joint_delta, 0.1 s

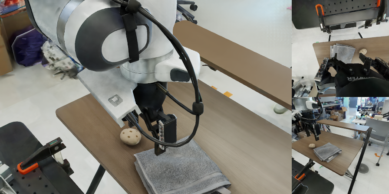R joints -1 14 -1 -143 -1 157 4, 472 -13 162, -1 0 -100, 8 100 0, 88. Camera 189 -354 629, 50 60 -63, 77 -64 0

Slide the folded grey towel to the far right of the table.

R504527496490495542526500
